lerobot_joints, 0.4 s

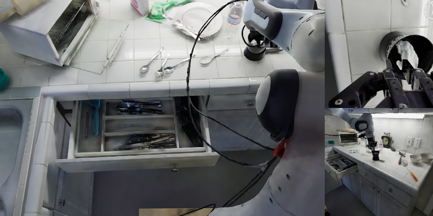R joints -17 24 3 -101 2 136 75, 684 -164 333, 19 0 -98, 98 1 19, 19. Camera -16 209 1165, 46 0 -89, -1 -100 -1
{"j1.pos": -17.3, "j2.pos": 23.9, "j3.pos": 3.4, "j4.pos": -101.0, "j5.pos": 1.8, "j6.pos": 136.1, "j7.pos": 75.2, "grip.pos": 23}

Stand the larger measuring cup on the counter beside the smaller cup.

{"j1.pos": -18.1, "j2.pos": 21.3, "j3.pos": 3.9, "j4.pos": -104.9, "j5.pos": 2.6, "j6.pos": 138.0, "j7.pos": 72.4, "grip.pos": 23}
